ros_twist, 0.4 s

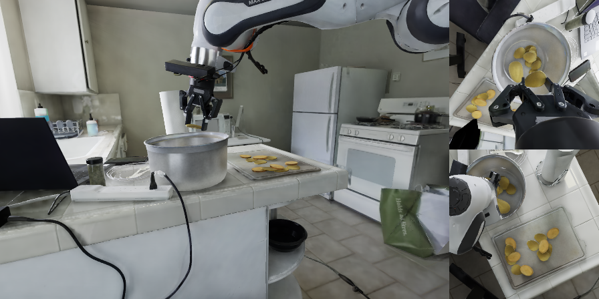R 768 237 172, 23 7 -97, 94 26 24, 56. Camera 219 692 243, 67 -71 -21, -73 -68 -3

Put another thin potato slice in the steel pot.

twist: {linear: {x: 0.019, y: 0.071, z: -0.083}, angular: {x: 0.07, y: -0.04, z: -0.19}}
gripper: {position: 0.046}
